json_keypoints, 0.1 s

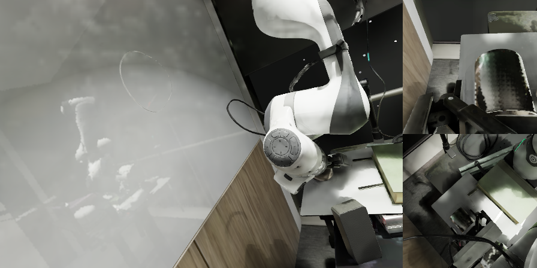R 350 -10 84, 3 -79 -61, -100 -4 0, 88. Camera 214 601 445, 63 -75 -18, -74 -52 -43
{"arm": {"points": [346.8, 84.8, 156.6, 404.3, -8.5, 83.8, 296.5, -12.4, 83.6]}}

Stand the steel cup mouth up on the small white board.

{"arm": {"points": [346.0, 84.8, 156.9, 403.1, -8.1, 83.1, 294.9, -11.4, 83.0]}}
